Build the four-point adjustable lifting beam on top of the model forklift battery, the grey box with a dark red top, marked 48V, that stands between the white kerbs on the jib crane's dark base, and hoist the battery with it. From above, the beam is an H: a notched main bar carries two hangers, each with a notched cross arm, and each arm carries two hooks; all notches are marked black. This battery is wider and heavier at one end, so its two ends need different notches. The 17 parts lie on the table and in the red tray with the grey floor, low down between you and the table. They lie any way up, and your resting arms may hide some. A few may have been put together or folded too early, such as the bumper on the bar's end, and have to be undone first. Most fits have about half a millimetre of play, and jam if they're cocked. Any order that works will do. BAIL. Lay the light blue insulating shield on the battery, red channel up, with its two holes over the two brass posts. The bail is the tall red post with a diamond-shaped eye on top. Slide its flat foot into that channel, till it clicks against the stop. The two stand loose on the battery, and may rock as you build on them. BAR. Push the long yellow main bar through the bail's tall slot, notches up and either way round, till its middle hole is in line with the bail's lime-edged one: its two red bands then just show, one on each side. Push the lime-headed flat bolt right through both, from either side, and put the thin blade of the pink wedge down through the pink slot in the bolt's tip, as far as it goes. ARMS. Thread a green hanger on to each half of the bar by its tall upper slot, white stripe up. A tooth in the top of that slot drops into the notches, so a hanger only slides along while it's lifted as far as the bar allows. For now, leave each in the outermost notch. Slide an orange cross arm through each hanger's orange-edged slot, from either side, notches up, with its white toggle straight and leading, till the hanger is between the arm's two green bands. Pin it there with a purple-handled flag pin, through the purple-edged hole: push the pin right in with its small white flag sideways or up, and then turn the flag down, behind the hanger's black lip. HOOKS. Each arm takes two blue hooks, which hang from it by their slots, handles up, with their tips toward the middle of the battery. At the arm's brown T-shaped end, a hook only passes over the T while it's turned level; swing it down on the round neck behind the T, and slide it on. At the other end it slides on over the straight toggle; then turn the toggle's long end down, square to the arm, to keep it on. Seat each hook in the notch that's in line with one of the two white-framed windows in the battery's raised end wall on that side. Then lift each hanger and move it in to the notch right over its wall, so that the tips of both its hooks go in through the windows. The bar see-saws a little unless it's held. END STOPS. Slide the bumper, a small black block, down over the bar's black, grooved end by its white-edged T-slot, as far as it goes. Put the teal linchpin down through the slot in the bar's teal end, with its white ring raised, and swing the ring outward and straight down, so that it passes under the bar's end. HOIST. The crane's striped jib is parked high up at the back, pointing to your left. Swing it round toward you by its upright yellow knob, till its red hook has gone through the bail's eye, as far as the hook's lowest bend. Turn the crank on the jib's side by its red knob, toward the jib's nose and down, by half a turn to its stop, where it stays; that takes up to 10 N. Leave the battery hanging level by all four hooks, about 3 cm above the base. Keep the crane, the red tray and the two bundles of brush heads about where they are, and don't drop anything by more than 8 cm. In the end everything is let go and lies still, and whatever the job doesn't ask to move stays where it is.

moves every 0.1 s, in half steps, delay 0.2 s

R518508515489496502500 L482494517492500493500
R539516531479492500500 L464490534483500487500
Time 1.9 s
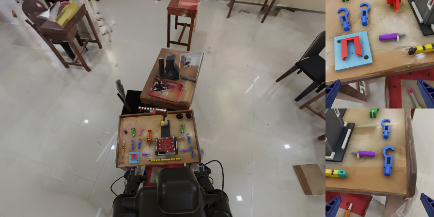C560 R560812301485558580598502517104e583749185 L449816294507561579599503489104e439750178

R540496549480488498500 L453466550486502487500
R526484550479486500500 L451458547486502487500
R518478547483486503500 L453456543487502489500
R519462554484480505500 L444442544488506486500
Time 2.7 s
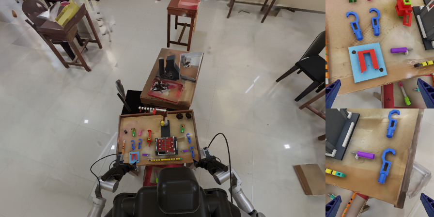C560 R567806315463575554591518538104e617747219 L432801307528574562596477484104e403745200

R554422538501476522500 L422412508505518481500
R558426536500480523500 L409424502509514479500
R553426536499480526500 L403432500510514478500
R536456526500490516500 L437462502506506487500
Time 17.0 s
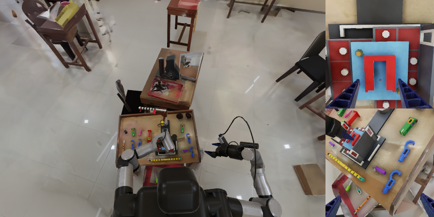C560 R580782326432563538570539560104e627735236 L503816342498597526600500505053e449742294

L517452509500470488493
L509464508502468487500
L498476508502466487500
L492484507500464488500
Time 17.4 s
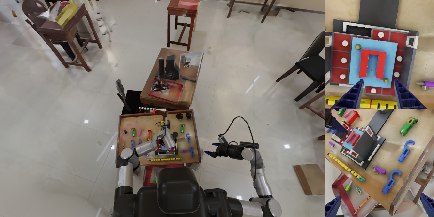C560 R580782326432563538570539560104e627735236 L506806343500597526597494522042e449739296

L485490506499464487500
L485492506501464486500e473498497
L481496507502464487500e471498498
L482498506502466487500
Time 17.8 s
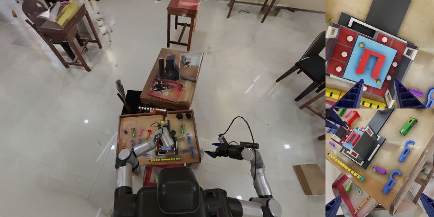C560 R580782326432563538570539560104e627735236 L504803344503596527587485547042e446740295

L481500507501466486500
L479500508499466487500
L479500508499464487500
L478502506501464486500
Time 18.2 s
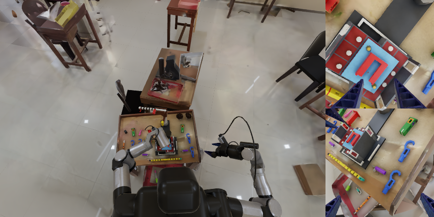C560 R580782326432563538570539560104e627735236 L500803346504596528570477568042e441741294

L476504507502464487500
L476502507502464487500
L478502506501466486500e475506489
L476504507499466487500e475506489
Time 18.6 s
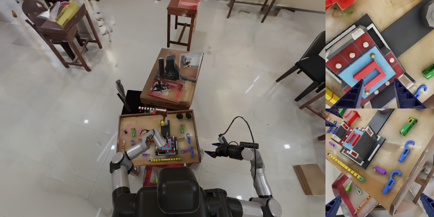C560 R580782326432563538570539560104e627735236 L495803347505595530546471584042e436744291

L476504507499464487500
L477502509501464486500
L476502507502464487500
L476502507502464487500
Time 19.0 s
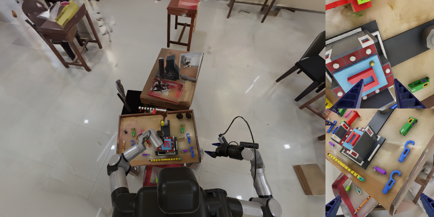C560 R580782326432563538570539560104e627735236 L490804349507595532520468592042e432746288

L476504507499466487500
L475504510499464487500
L476502511501464486500
L479502508501464486500
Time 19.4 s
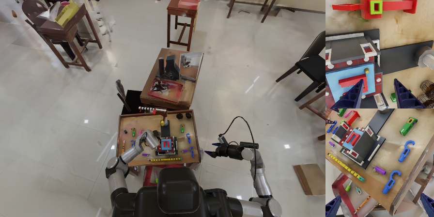C560 R580782326432563538570539560104e627735236 L486805351507594534492467594042e429749285

L477502509502464487500
L479502508502464487500
L482502508501464486500
L482502508499466487500
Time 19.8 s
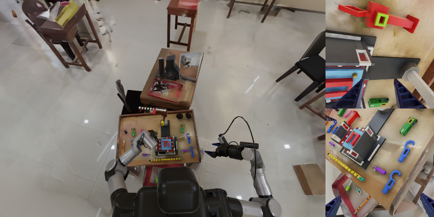C560 R580782326432563538570539560104e627735236 L481805353506593537464468587042e428752282

L481502511499466487500
L480504509501464486500
L480506509501462486500
L483506510499464487500
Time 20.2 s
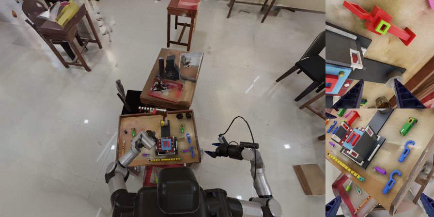C560 R580782326432563538570539560104e627735236 L477805355506592538440472575042e428755280

L484506512500464488500
L481510511500464488500
L483512510499464487500
L482512513501464486500
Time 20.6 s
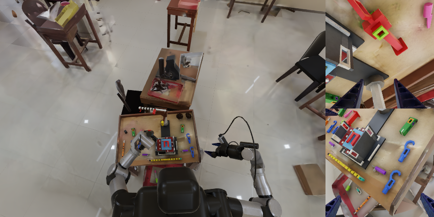C560 R580782326432563538570539560104e627735236 L473807358504591540420479555042e429758278

L485516513501464486500
L485520513499464487500
L486524515499464487500
L485528518499464487500
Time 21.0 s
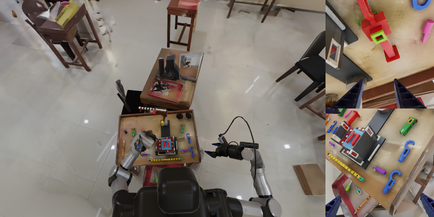C560 R580782326432563538570539560104e627735236 L470809361502591541406487532042e432760276

L487534514500470488500
L491532512500478493500
L492528507500484496500
L495520507500488496500
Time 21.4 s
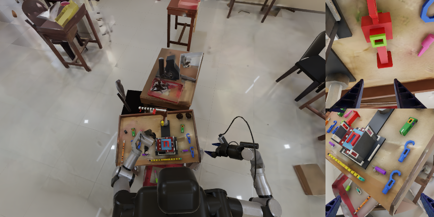C560 R580782326432563538570539560104e627735236 L467815364500591542401496510042e436762275

L496516505500492496500
L498514504499494498500
L498514504499494498500
L499510505501494497500
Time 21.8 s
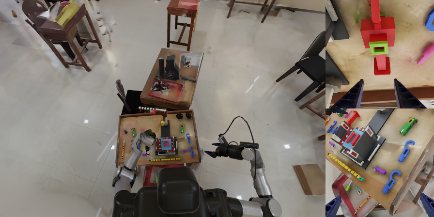C560 R580782326432563538570539560104e627735236 L466819365499591542400498502042e438763275

L499508505
L498510504499496498500
L498510501499494498500
Le491494505
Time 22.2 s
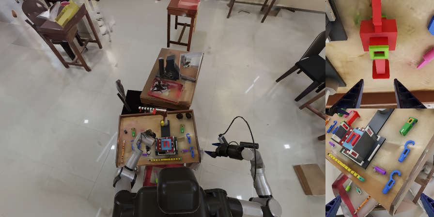C560 R580782326432563538570539560104e627735236 L466821366499591542400499499042e439763275

Le489494504
L498498504
hold
hold
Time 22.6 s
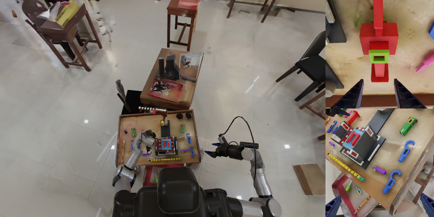C560 R580782326432563538570539560104e627735236 L466822366499591541400500497042e438763276

hold
L498516508
L499532514
L498532508
L500524507
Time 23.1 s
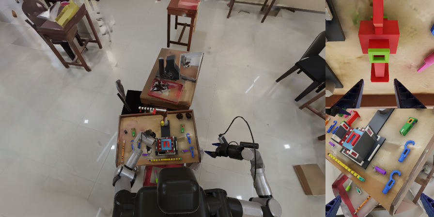C560 R580782326432563538570539560104e627735236 L466824368499591542400501497042e438762276

L499522510
L500520507
L499516505
L500512504
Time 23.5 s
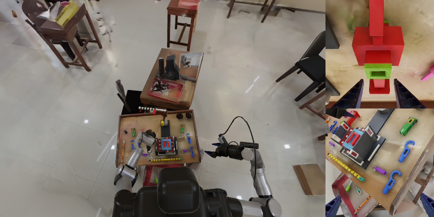C560 R580782326432563538570539560104e627735236 L466829370499591542400500497042e440762277

L500510504e497490511
L500510504e495488512
L496510505
L499512503
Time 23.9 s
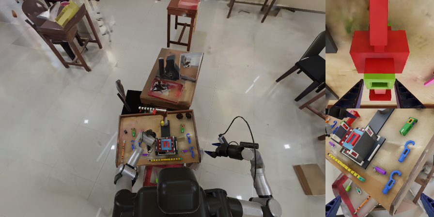C560 R580782326432563538570539560104e627735236 L466832371499591542400501497042e441761278

L501508502
L503504501499500503460
L500500500499502503460
L500500500500500500472
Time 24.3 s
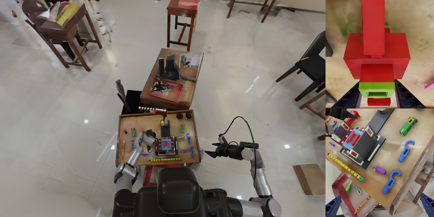C560 R580782326432563538570539560104e627735236 L465833371499591542400500497036e441760279

L499500498500500500486
L499500498500500500486
L499500498500500500486
hold
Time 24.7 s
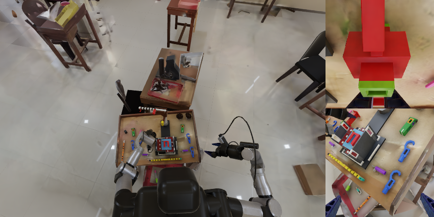C560 R580782326432563538570539560104e627735236 L466833371498591542400500497015e441760279

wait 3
L500486500
L500472500
L501452502
L502440503
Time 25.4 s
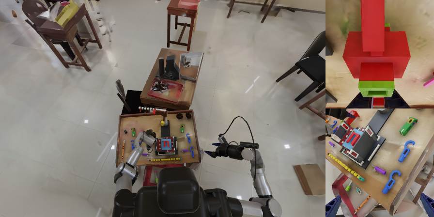C560 R580782326432563538570539560104e627735236 L465832371498591541400499497015e441760279

L503460505
L503484505
hold
hold
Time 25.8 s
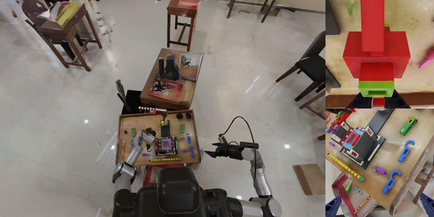C560 R580782326432563538570539560104e627735236 L465824371498591542400499497015e439759280

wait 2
L508482507498512508490
L515468514495526519490
L520464519498532524490
L518474511498530524490
L517484502495530524490
